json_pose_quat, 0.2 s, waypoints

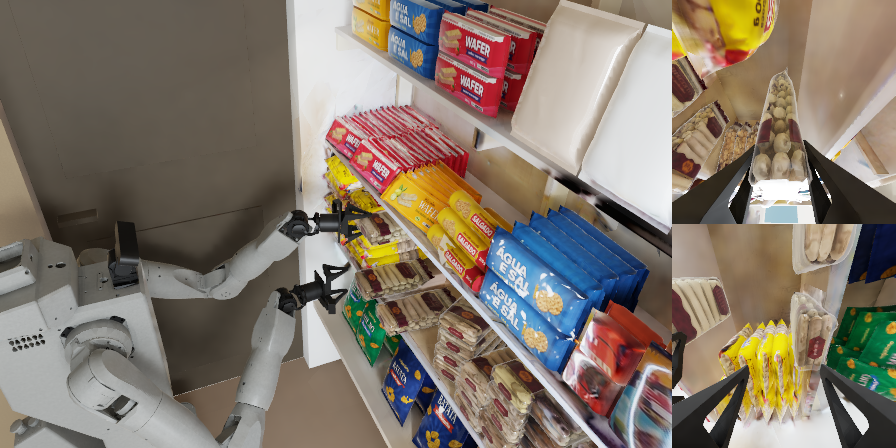R 718 4 71, 100 8 1, 1 1 -100, 85. L 791 -1 282, 95 -32 -1, 1 0 100, 50. Camera 209 -1202 1185, 31 77 -56, 93 -37 0
{"right": {"position": [0.718, 0.004, 0.071], "rotation": [0.523, -0.515, 0.480, -0.480], "gripper": 0.085}, "left": {"position": [0.791, -0.001, 0.282], "rotation": [0.571, 0.578, 0.416, 0.409], "gripper": 0.050}}

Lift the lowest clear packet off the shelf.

{"right": {"position": [0.716, 0.007, 0.062], "rotation": [0.524, -0.517, 0.481, -0.477], "gripper": 0.090}, "left": {"gripper": 0.043}}
